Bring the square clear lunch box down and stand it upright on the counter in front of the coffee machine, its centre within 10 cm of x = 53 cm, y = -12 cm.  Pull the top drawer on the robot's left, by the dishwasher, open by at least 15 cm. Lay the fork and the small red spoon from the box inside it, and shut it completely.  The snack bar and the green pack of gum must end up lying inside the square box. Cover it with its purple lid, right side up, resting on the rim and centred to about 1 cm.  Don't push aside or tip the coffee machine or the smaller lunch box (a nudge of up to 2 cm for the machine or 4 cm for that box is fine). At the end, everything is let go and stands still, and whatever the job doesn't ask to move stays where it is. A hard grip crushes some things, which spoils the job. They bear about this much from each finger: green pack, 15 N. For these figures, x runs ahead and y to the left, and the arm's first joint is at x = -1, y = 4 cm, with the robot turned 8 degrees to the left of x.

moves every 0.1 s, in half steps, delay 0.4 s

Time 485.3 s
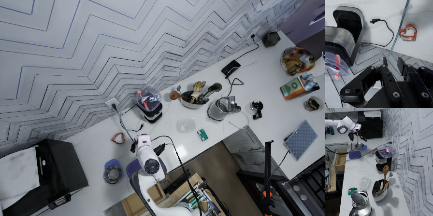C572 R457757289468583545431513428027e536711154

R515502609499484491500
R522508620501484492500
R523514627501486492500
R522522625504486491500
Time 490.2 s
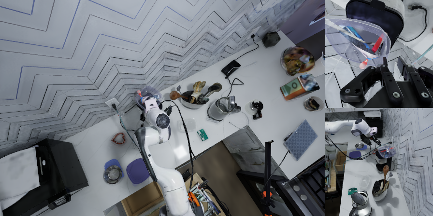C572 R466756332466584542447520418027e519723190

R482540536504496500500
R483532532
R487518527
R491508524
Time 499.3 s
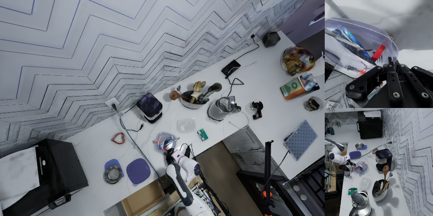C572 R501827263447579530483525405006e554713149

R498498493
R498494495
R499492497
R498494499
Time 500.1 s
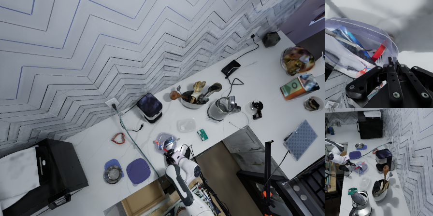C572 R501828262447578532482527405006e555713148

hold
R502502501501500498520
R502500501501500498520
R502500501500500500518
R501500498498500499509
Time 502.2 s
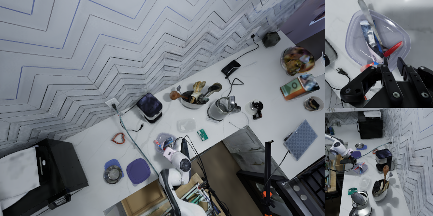C572 R507817268482595526522529407026e543711145

R522512532490492460500
R522510532491494462500
R524510531492496465500
R525508529493494463500
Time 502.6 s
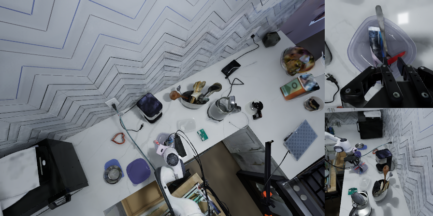C572 R508817273504597524540521411026e538711151

R519508522494498472500
R520508521494500472500
R522508521495498470500
R523508524495498468500
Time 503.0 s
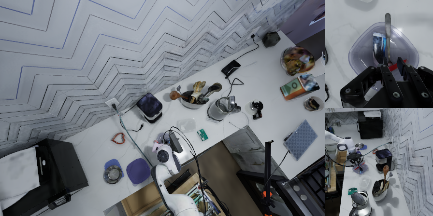C572 R509816277517596524549513414026e535711156

R519508522495498470500
R516508519496502477500
R516508515496504483500
R517508511496506488500
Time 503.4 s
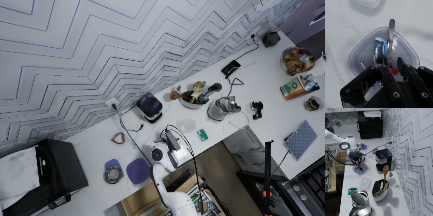C572 R510816279526593525554507416026e533711160

R519508507497508490500
R517508505497508490500
R518508503497508490500
R513508505498506493500
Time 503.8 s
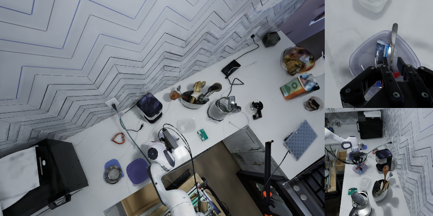C572 R509816281531592525557503418026e531712162

R509506505500504496500
R505504504
hold
hold
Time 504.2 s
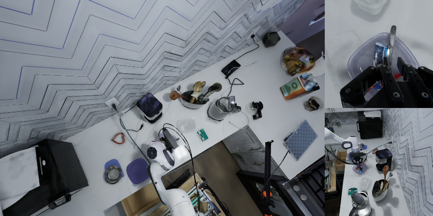C572 R511817281535591524555501417026e531712163

hold
R499498497
R500498496
hold
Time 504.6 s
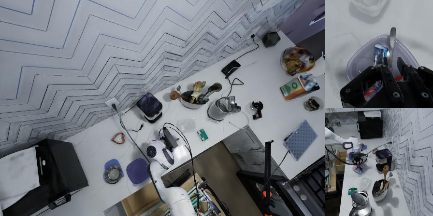C572 R512818282536590523554500416026e530712165

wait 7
R501502496
R501502496
hold
hold
hold
hold
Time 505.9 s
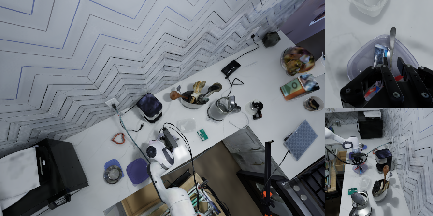C572 R512817282536590523554500416026e530712164

hold
R507512503499504502500
R515526506499506502500
R524542509499508502500
R531554514499508502500
R528558522501506503500
R525560525
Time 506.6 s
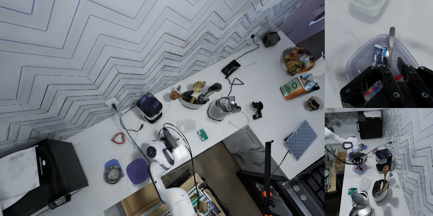C572 R512818281536590523554500416026e530712164

R516552525
R512546524
R507532522
R504522519
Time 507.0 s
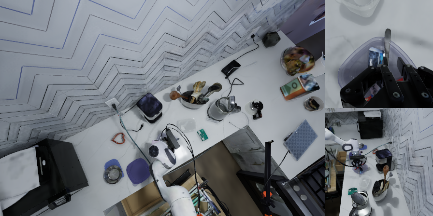C572 R517824281537591521551499414026e530713167

R500514517
R500510517
R500508517
R501508515
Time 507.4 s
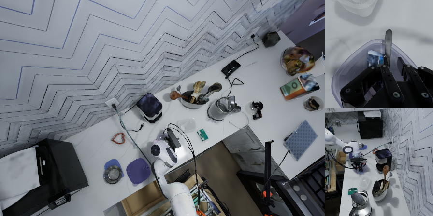C572 R519829282537591520550499414026e530713169

R501510513502502501474
R500510511500502500474
R499506508500500500477
R499502508500500500487
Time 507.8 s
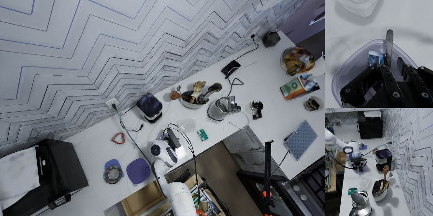C572 R518829283536591521550500414026e529713170

R499496504502500494488
R497490503504500489488
R490476498511500477490
R484464492517500468490
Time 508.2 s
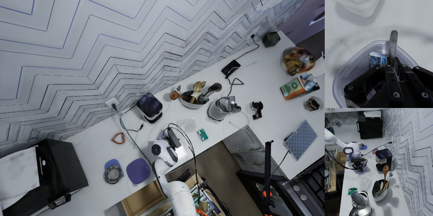C572 R519830284536591521550500413012e529714171

R498460493518502466490
R516460498516502470490
R548462510512504475490
R574464518508504480490
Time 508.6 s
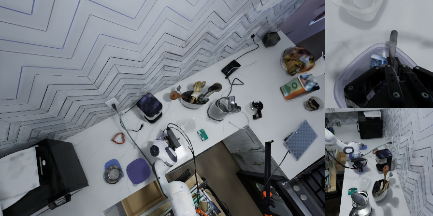C572 R519828285543586527551501414012e529714171

R586452523505504487490
R589440524501504492490
R575412512496502505490
R560388500490498515490
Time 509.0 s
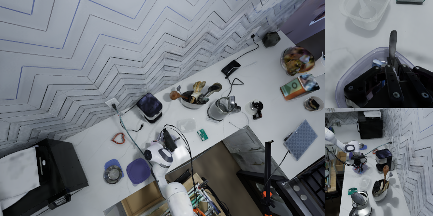C572 R522825287554578533551501414012e528714170

R534406490490498515490
R515434484491498512490
R501466481493498506490
R493490480493498502490
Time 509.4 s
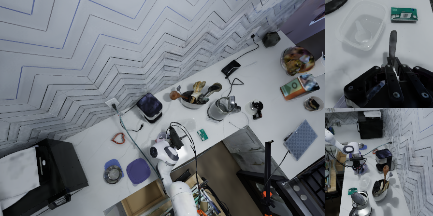C572 R535817291555577531549501413012e531713169

R495498481491500501490
R495498481491500501490
R494496483493500502490
R494492487
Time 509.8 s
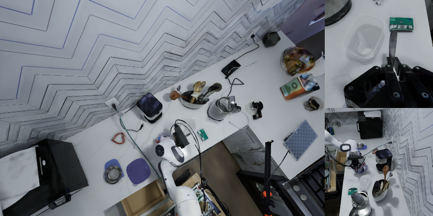C572 R537809291551580532550503413012e533712164

R497490492
R498492495
R499496497
hold
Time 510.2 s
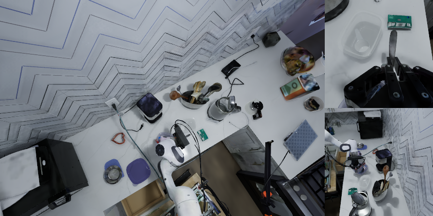C572 R537810289551581529550500413012e533712163

hold
hold
hold
hold
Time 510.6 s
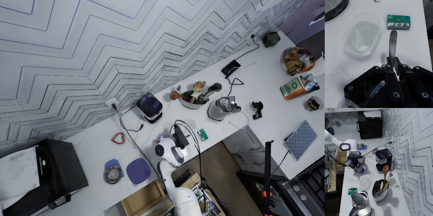C572 R537808289551581529550500413012e533712162

R491504486
R480504473
R466504450500500504490
R454502431502500507490
R449498416501502509490
R448496409501502509490
R448496407503502510490
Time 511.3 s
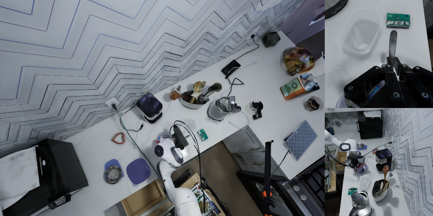C572 R534810287550582528551499414012e533712161

R449498409503502510490
R464498428503502508490
R463500430503502508490
R462500427502504507490
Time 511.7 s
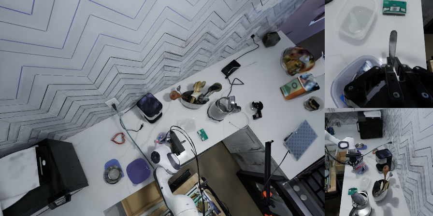C572 R526810275547584527551500414012e535711153

R454500420502504507490
R463498436502504505490
R461498435504502506490
R460498431503502508490
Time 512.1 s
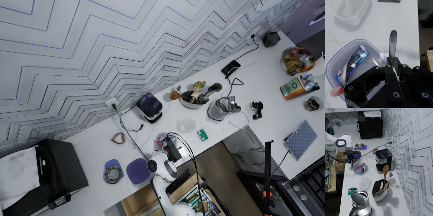C572 R519811264543586527552501414012e538711145

R453500422503502510490
R463498436503504508490
R463496436503504508490
R460496433503504508490
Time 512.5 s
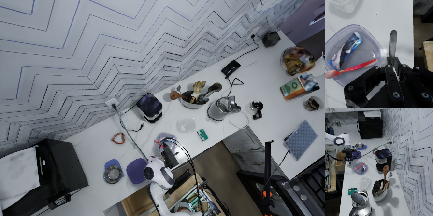C572 R512812254541587526552501415012e540712138

R454498426503504508490
R461496440504502506490
R462496438504502506490
R459496435503504508490
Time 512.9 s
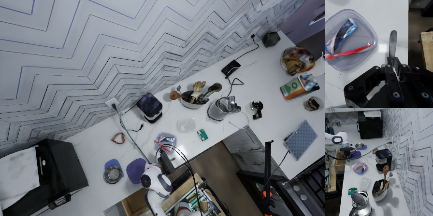C572 R506812244538589525552502415012e544713133

R454498426503504510490
R463496441503504508490
R461496440503502508490
R458496436503504508490
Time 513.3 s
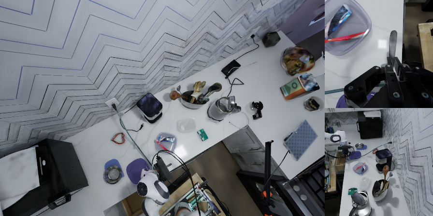C572 R499813234535590525552503415012e547715128

R451498427503504508490
R461496442504504506490
R461496440505504508490
R460496437505504508490
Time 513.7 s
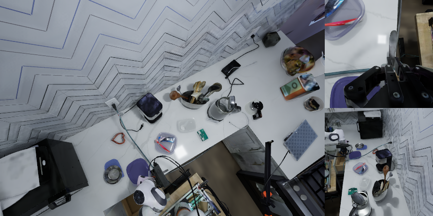C572 R493813224532592524552504415012e551716125

R453498428503504510490
R462496444503502508490
R461496442503502508490
R458496438503504508490
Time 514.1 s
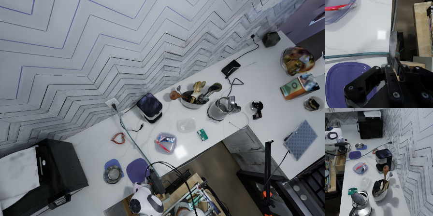C572 R486814214529593524552506415012e554718123

R450498429503504510490
R460498444503504508490
R458498443503504508490
R457500440503504508490
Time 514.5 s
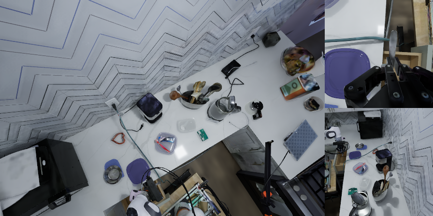C572 R479814204525594523553507415012e557719121

R450502431503504510490
R457500445503504508490
R458514449503504508490
R454528452503504508490
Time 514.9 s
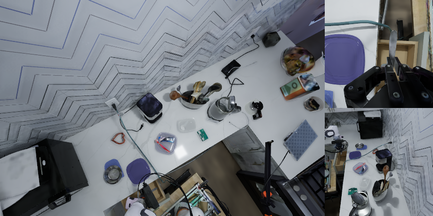C572 R473815194522595523553508415012e559720121

R449544450503504510490
R451568460503504508490
R457586473502504507490
R466592482500504504490
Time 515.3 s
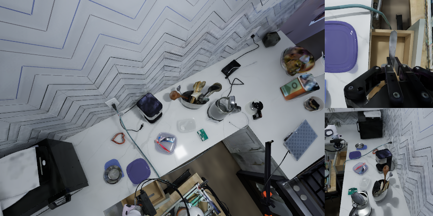C572 R468817184520595522552509415012e560719122

R471598491500504504490
R472600495500504504490
R474598501500504504490
R476600508
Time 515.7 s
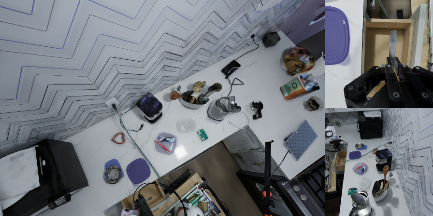C572 R464827178518596523552511415012e556718124

R477600515
R477594515
R477596515
R477598515
